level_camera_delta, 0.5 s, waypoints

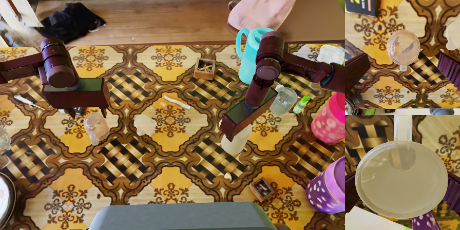R 208 774 380, 0 100 0, 78 0 62, 73. L -262 762 432, 0 100 1, 100 0 2, 91. Camera 898, 0 87 49, 100 0 0

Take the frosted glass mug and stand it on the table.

R490498493497496505488 L500500500499500500501
